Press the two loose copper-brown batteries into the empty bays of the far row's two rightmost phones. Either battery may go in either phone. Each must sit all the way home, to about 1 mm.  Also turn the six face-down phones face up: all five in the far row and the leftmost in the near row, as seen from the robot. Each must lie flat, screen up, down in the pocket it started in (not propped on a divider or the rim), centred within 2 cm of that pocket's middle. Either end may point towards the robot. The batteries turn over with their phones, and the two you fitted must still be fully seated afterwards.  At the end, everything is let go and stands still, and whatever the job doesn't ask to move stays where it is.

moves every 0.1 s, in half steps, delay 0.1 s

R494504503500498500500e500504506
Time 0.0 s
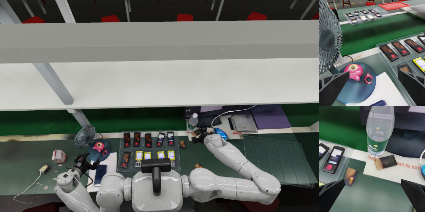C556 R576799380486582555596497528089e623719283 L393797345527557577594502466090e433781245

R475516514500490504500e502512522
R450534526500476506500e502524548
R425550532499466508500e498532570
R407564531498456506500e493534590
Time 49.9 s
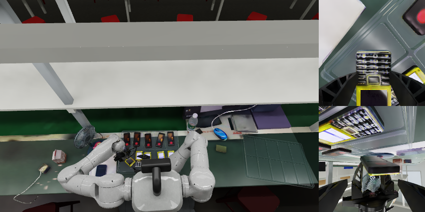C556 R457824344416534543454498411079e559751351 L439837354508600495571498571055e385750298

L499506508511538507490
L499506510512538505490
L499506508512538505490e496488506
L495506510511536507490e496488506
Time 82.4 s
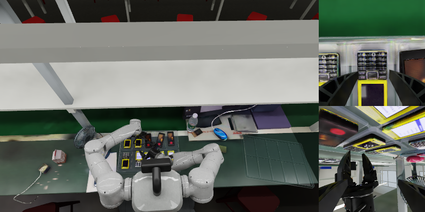C556 R471824374430534563433499426080e585762335 L459842399499599517600501501061e410748335

L500496500
L500496500
L500496502
L498496502
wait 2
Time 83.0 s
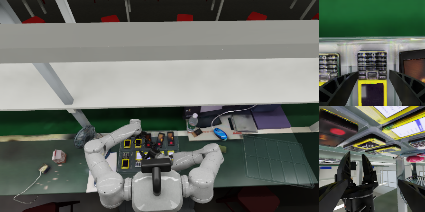C556 R471824374430534563433499426080e585762335 L459842399499599517600501501061e410748335

hold
hold
R510500495e511504489
R542504483498506502500e539512459
R579506472498512502500e569516423
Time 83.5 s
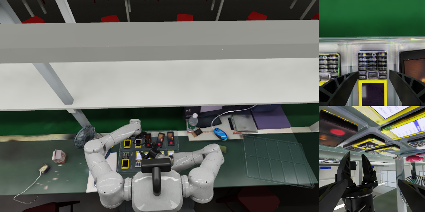C556 R474823372430533563432498426080e589763331 L459842399499599517600501501061e409748335

R603508466500514500500e582508404
R603506470502512496500e576496410
R574504480502508496500e551490438
R535500493e522492472
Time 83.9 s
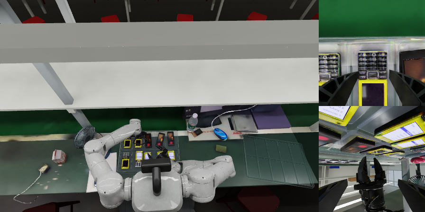C556 R492825366436534569427500432080e600764317 L459842399499599517600501501061e409748335

R508496501
R502496502
hold
hold
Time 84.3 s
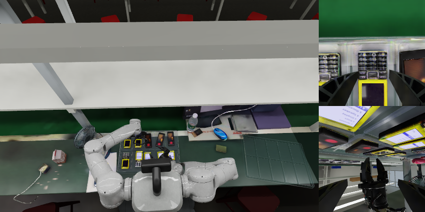C556 R493825366436534569427500432080e602764315 L459842399499599517600501501061e411748335

hold
L529500492500498500500e512506505
L587500471502492498500e535518515
L637498443500488496500e555530519
L622500436494492498500e551528516
L563502463e527516508
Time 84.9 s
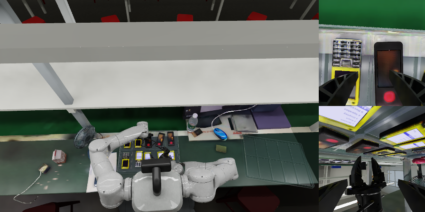C556 R493825366436534569427500432080e602764315 L478841392498599516600501509061e416751337

L517502489
L502502498
L502504498
L502504496
L502504496
hold
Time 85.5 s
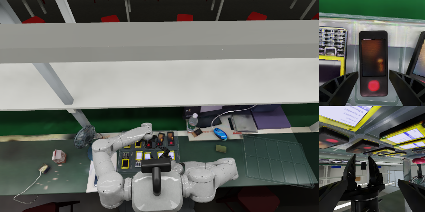C556 R493825366436534569427500432080e602764315 L480841390498599516600500509061e419753338

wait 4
L502510500
L504520500
L502524500
L500522500
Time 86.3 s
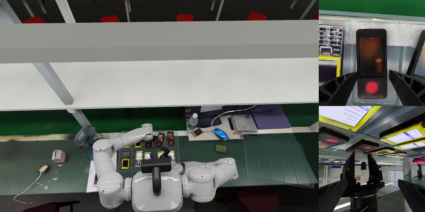C556 R493825366436534569427500432080e602764315 L481844390498599516600500509061e420754338

L498516500
L498510500
L502506500500496500500
L506502500
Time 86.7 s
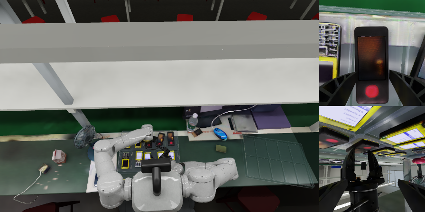C556 R493825366436534569427500432080e602764315 L481846390498599516599500510061e421755338

L506506500
L502510500
L500510500
L498508500
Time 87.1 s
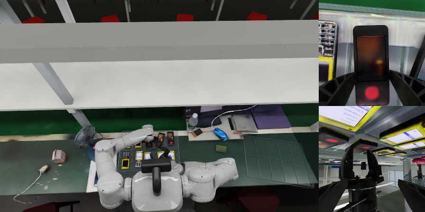C556 R493825366436534569427500432080e602764315 L482848390498599516599500511061e422755338

L500504500500498500483
L498502500500498500483
L500500500500500500489
L498500500500500500489
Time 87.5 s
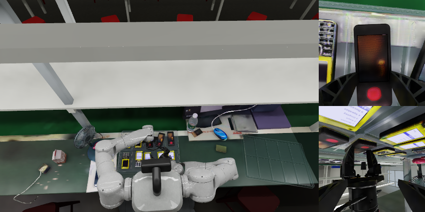C556 R493825366436534569427500432080e602764315 L482848390498599516599500511055e422755338

L498500500500500500489
L500488498
L500476496
L502470494498496498490
L502468494498492498490
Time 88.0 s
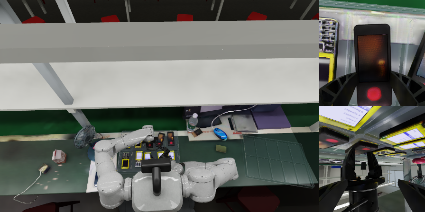C556 R493825366436534569427500432080e602764315 L482845389498599515599500512055e421755338

L501472490494488498490e491480507
L503476488492484495490e493480509
L501476492492480495490
L503478488492480495490
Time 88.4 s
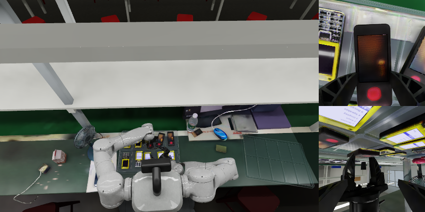C556 R493825366436534569427500432080e602764315 L482841385500600509597498523055e419752338

L503480486490482495490
L503482482490482495490
L503484482490480495490e493480507
L506484480490480495490e493478507
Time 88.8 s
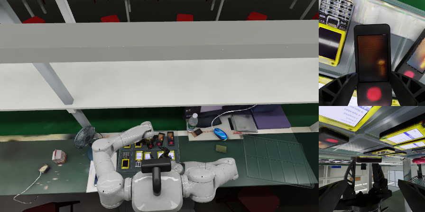C556 R493825366436534569427500432080e602764315 L484838381503600501593497537055e419751338

L501480488492482497490
L503482484490482495490
L505484482490480495490
L506486480490480495490
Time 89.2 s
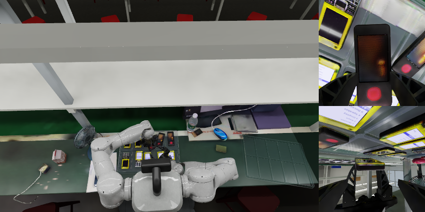C556 R493825366436534569427500432080e602764315 L484835378505600495587498550055e417750339

L506484480490482495490
L504484480490482495490
L506482480490480495490
L508480481490480495490
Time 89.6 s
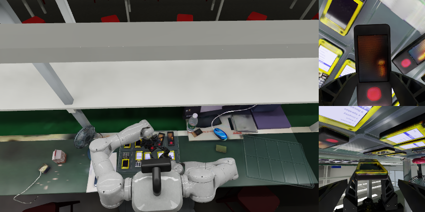C556 R493825366436533569427500432080e602764315 L486832374510599490579499562055e416750338

L507478483492486495490
L507476485494490498490
L505484492496494498490
L502492498
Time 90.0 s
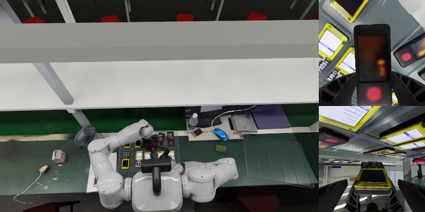C556 R493825366436533569427500432080e602764315 L487828371513598486574500568055e414750337

L498496502
hold
hold
hold
R500500502498498500478
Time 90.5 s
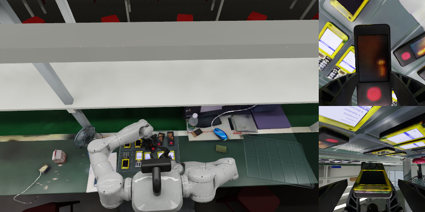C556 R493825366436533569427500432080e602763315 L487828371513598486573500568055e414750337

R500500502498494502478
R500498504500496500473
R502502502500500500484
R500502500498500500490
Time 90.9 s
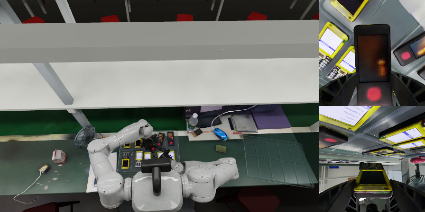C556 R493824366434534567428499430055e603763315 L487828371513598486573500568055e414750337

R500502500498500500490
R500502500498500500490
R500502500498500502490 L502500500500500500515
R500502500496502504490 L502500500500500500515
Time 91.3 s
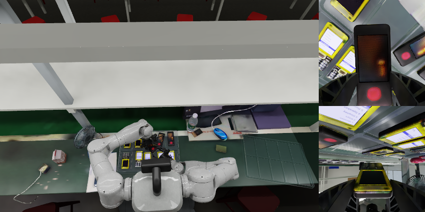C556 R493825366434534567428498430055e603763315 L487828371513598486573500568057e414750337

R500500500474514528490 L500500500500500500512
R500498500450526552490
R500496500436534565490
R500494502432538571490
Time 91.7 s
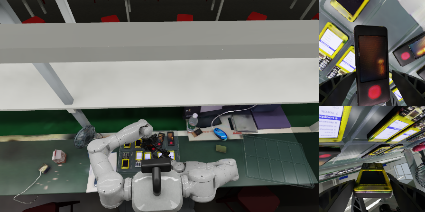C556 R493825366434535567426455450055e603764312 L487828371513598486573500568069e414750337

R498496502430538574490 L500502498
R500496502430538574490 L500502498500498502500e504512496
R500494504430538574490 Le504512496
R500492504430540574490 L502504496
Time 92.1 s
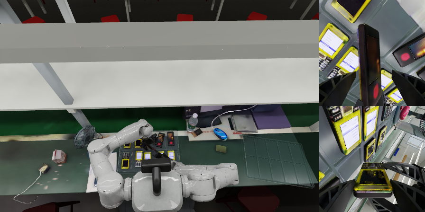C556 R493825365434535566459409506055e603767306 L487828371513598486573500568069e414751336

R500494504428540574490
R498494502430538574490 L500502500500498500500
R502492506430540574490
R502494504428540574490 L500502500498498502500
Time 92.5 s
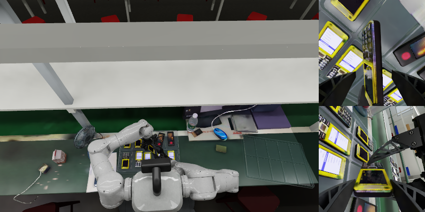C556 R493826365434535566517421559055e603770298 L487828371513598486573500569069e415751336

R500494506430540574490
R500496504430540572490 L500500500500496500500
R502496504434536567490 L498500500500496500494
R502496504441534561490 L498502500500500500494
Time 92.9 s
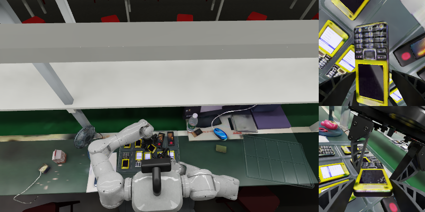C556 R493825365434535566564481574055e602773290 L487828371513598486572501570068e415752336

R500496504467520533490 L498500500500500500476
R500498502491506509490 L498500500500500500479
L498500500500500500488
L498500500500500500490
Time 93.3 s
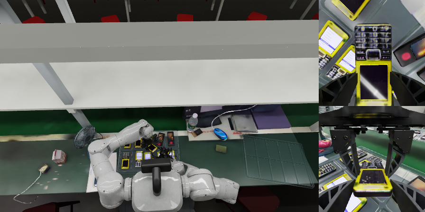C556 R493825366434535567571501570055e601774287 L487828371513598486572501570055e415752336

L498500500500500500490
L500500500500500500490
R500498500500500502526
R502496500500500500526
R502500498500500498519
hold
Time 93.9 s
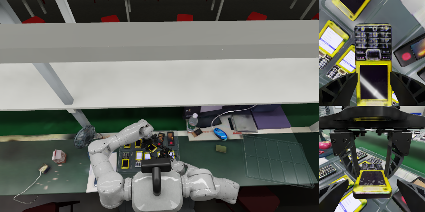C556 R493824366434534567572501570079e601774287 L487828371513598486572501570055e415752336

R502504498
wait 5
L498510506502504502490
L493520511504510502490
L493522515508518503490
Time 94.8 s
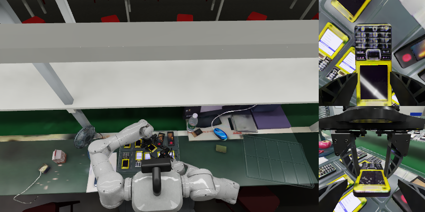C556 R493824366434534567572501570079e601774287 L486830372511598487574501567055e415752336

L494520520512524505490
L496516522512526505490
L496512524512526503490
L496512524514526503490
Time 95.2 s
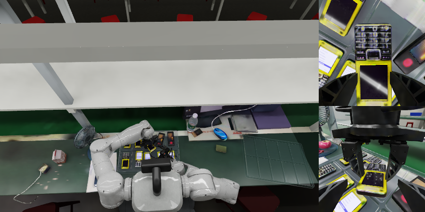C556 R493825366434534567572501570079e601774287 L485834376507600493585498552055e417751338

L496512524514526505490
L496510524512526505490e509478517
L496510526512526505490e507474517
L494508528514526505490
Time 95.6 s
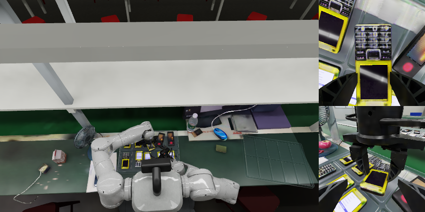C556 R493825366434534567572501570079e601774287 L484837380503600500594497535055e418749339

L496510526514526505490
L498514522512526505490
L498514524512526505490
L498516522514526505490
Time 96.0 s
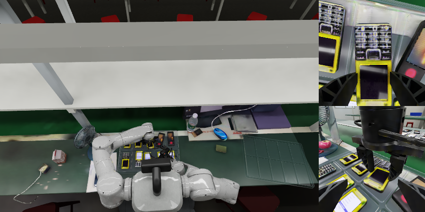C556 R493825366434534567572501570079e601774287 L483840385500600509599498516055e419748340

L496516520514526503490
L499510510506516502490
L497508508502508502490e504492504
L499512512504506500490
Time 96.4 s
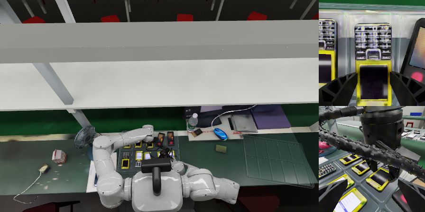C556 R493825366434534567572501570079e601774287 L483843387500599514600500504055e420748341

L499512512504506500490
L499512508
L502514504
L502512502
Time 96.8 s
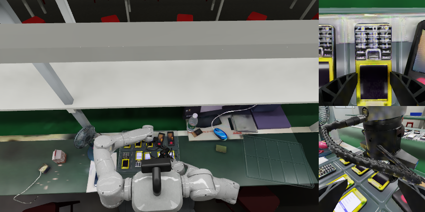C556 R493825366434534567572501570079e601774287 L482846389500599516600500502055e421748341

L502510500
L500510500
L500508498500502500514
L500504498500502500506
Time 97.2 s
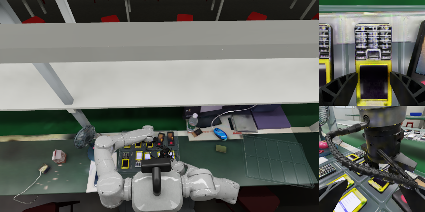C556 R493825366434534567572501570079e601774287 L482848389500599516600500501057e421749341

hold
hold
hold
hold
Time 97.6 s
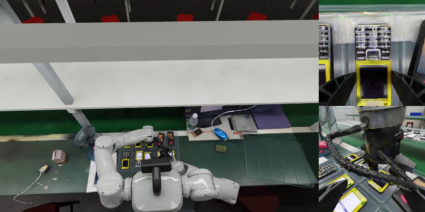C556 R493825366434534567572501570079e601774287 L482848389500599516600500501061e421748341

hold
L502488500
L502476500
L500468502
L498466504
L498478504
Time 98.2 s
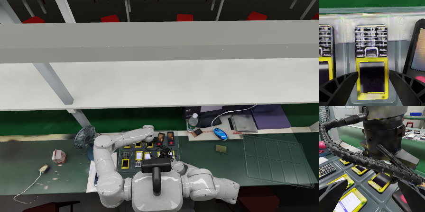C556 R493825366434534567572501570079e601774287 L483843389500599516600500500061e420747341

L500490504
L498498502
L498498502
L498498502
L498496502
L498498502
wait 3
R544504506500508500500e521478494
R625504514500520500500e557436485
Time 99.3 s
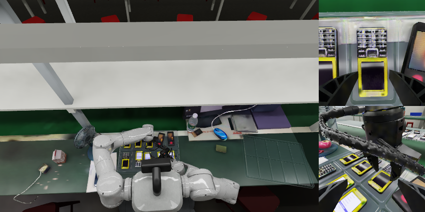C556 R496825366436534569573501568079e603771286 L483842389500599516600500501061e420746342

R645500516502522496500e565422485
R582498509502512496500e535454493
R518496501
R500496502
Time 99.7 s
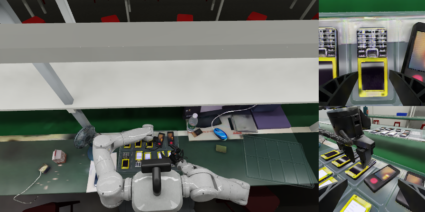C556 R514825368443534575580500561079e610763285 L483842389500599516600500501061e420746342

hold
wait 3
L529500516504508500500e523502510
L595500544512528499500e574504528
L650496556516544497500e617502536
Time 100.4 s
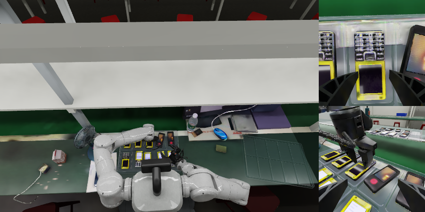C556 R514825368443534575580500561079e610763285 L489842394502598520600500493061e425746343

L635492539512540499500e604500527
L567494518506518500500e553500510
L518498503
hold
